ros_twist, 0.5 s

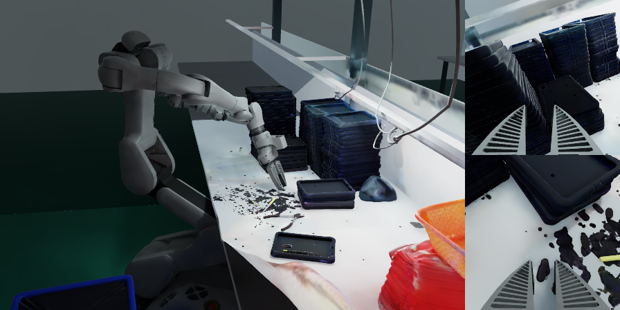R 556 165 22, 45 -8 -89, -17 -98 0, 34. L 309 407 223, 82 44 -36, 34 -89 -31, 41. Camera 1001 -1668 841, -32 88 -34, 94 34 0

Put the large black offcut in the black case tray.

right_twist: {linear: {x: 0.001, y: -0.003, z: -0.008}, angular: {x: 0.00, y: 0.00, z: 0.00}}
right_gripper: {position: 0.034}
left_twist: {linear: {x: 0.000, y: 0.000, z: 0.000}, angular: {x: 0.00, y: 0.00, z: 0.00}}
left_gripper: {position: 0.042}
